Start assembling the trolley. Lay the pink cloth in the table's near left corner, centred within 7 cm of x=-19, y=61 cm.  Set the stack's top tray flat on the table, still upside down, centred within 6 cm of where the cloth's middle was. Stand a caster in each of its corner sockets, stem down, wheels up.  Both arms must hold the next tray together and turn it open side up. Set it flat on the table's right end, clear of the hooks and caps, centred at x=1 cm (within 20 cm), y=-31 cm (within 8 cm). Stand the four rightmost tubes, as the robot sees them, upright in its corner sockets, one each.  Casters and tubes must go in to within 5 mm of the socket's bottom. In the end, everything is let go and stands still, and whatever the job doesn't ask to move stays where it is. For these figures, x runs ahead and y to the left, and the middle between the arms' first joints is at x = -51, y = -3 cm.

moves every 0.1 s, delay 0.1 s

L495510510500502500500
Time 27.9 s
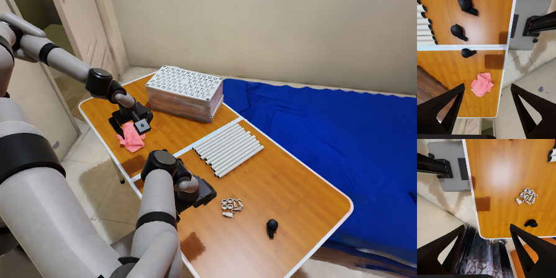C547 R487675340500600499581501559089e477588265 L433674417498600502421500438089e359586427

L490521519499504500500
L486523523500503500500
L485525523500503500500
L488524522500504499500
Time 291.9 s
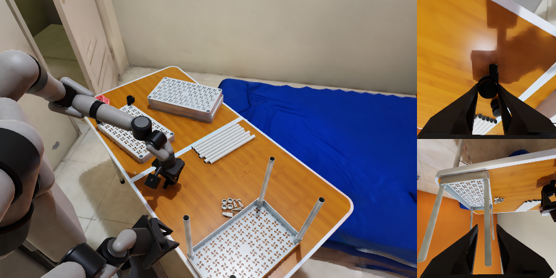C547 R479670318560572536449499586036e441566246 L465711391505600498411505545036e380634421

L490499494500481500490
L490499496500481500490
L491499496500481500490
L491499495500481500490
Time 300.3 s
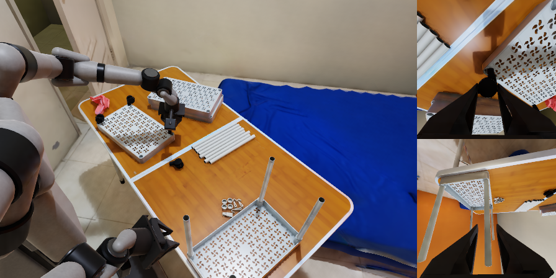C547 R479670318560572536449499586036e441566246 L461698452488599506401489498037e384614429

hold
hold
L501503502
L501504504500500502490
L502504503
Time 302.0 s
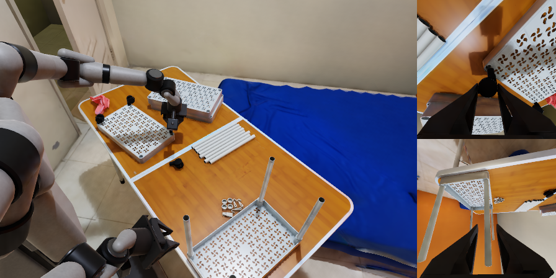C547 R479670318560572536449499586036e441566246 L462700455485599508401485498037e389614428

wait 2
L500501499
L501503497500500499490
L501505497
L499506500
L498506500
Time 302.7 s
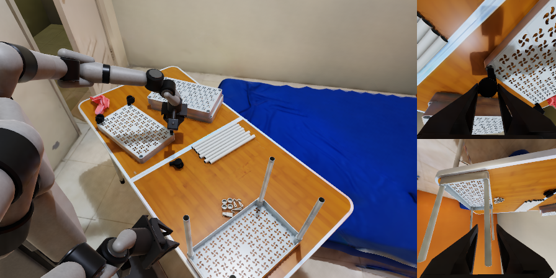C547 R479670318560572536449499586036e441566246 L462700455486599508401486498037e389614428

L498506498
L496507500
L495507501
L496506503
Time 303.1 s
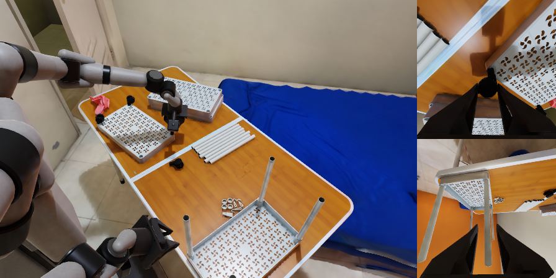C547 R479670318560572536449499586036e441566246 L463701454487599507401487498037e389615428

L497507504
L497505502506499501490
L498502498511500501490
L499500495515501500490
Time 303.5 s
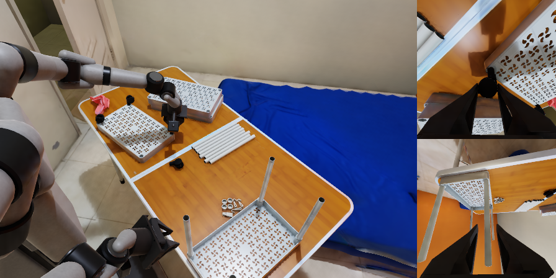C547 R479670318560572536449499586036e441566246 L462702455486598515401486496037e388615427

L499499497517501500490
L499500496517501501490
L499500496517500501490
L499501496517500501490
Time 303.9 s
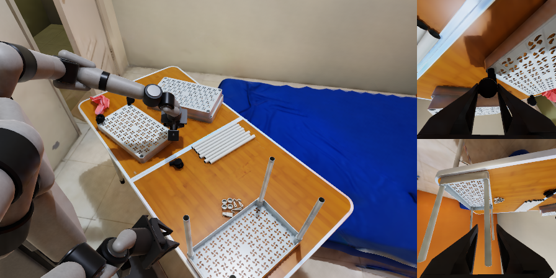C547 R479670318560572536449499586036e441566246 L462702454487592538401488493037e388615427

L500501495517500501490
L500501496512500501490e510500496
L500500497505500501490e507497498
hold
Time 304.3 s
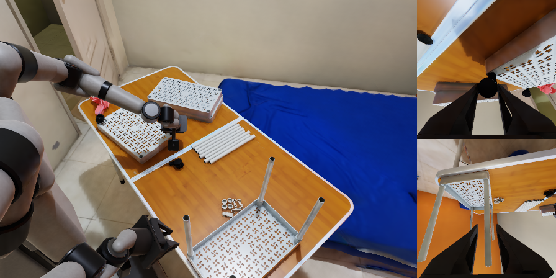C547 R479670318560572536449499586036e441566246 L462703452486584552401489492037e389617426

L499499502
L498500501
L498500501
L499500502
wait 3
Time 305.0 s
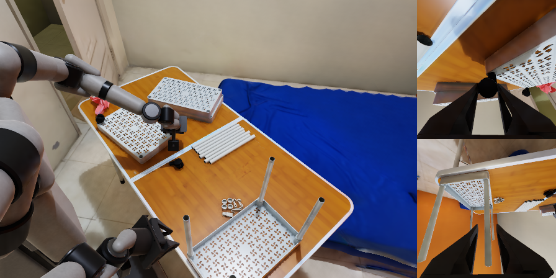C547 R479670318560572536449499586036e441566246 L462703452486584552401488492037e390616425

hold
L499502500
L499504500
L500503500
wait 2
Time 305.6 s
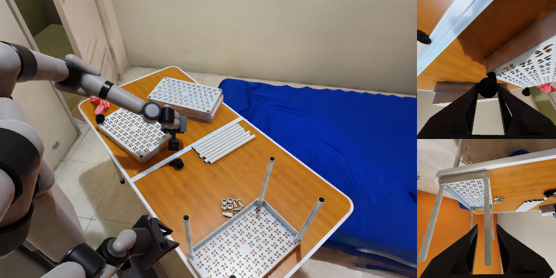C547 R479670318560572536449499586036e441566246 L462703452485584553401488492037e390616425

hold
L501499500500500500518
L501499500500500500518
L501499500500500500517
hold
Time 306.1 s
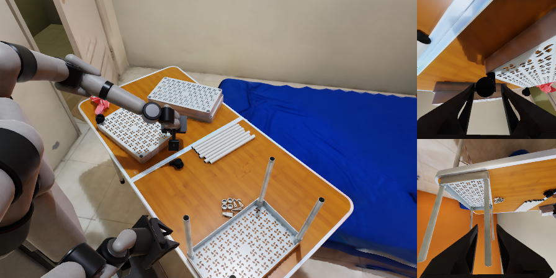C547 R479670318560572536449499586036e441566246 L462703452485584553401488492052e390616425

L501487497
L502476495
L502471493
L502469496
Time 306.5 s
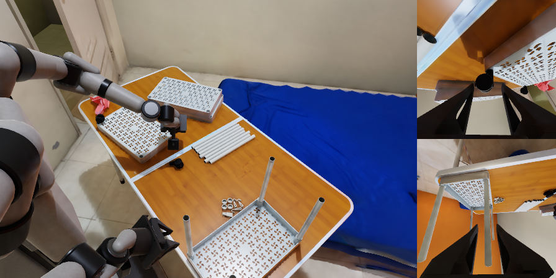C547 R479670318560572536449499586036e441566246 L463699451485584552401488491053e389614426

L499481491498507501500e496476504
L499491487495514503500e494477504
L501495486493518503500
L502494487493518502500
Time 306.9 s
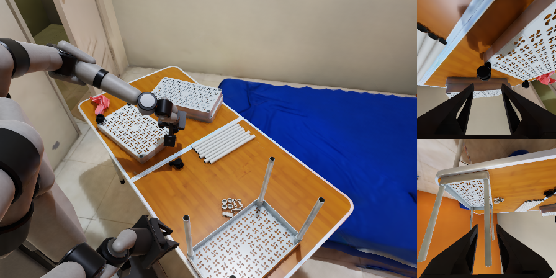C547 R479670318560572536449499586036e441566246 L463693446489586550401485504053e388606428

L502495487493518502500
L501497487493518503500
L502498485493518503500
L503498485493518502500
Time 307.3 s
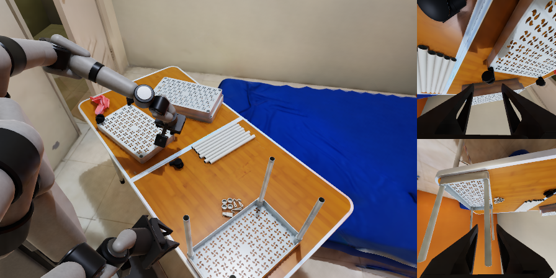C547 R479670318560572536449499586036e441566246 L463692441497590542406482531053e385602428

L503498485493518502500
L502499486493517502500
L503500486493517502500
L503501488493517503500
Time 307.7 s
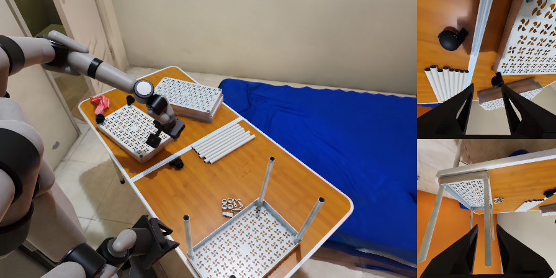C547 R479670318560572536449499586036e441566246 L464692433503594533418483555053e385600429

L503502487493517503500
L505502485493518502500
L505504485493518502500
L504505486493517502500
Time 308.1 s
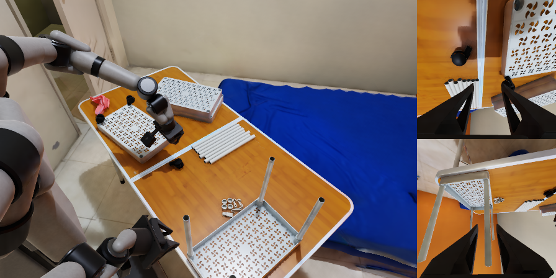C547 R479670318560572536449499586036e441566246 L464694428505598522435487575053e387600428

L505506484493518502500
L504508483493518502500
L504509483493518503500
L503509483492518503500
